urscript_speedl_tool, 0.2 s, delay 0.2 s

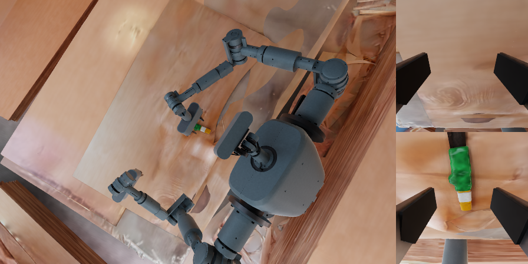R 0 1380 120, 26 96 -14, 49 0 87, 72. L -319 1337 -173, 3 100 -3, 53 1 85, 88. Camera 1455, 0 100 6, 100 0 0

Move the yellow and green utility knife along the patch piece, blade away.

speedl(in_tool([-0.003, -0.009, 0.006, 0.00, 0.00, 0.00]), a=5) # right
rq_move(47) # right
speedl(in_tool([0.000, 0.000, 0.000, 0.00, 0.00, 0.00]), a=5) # left
rq_move(1) # left
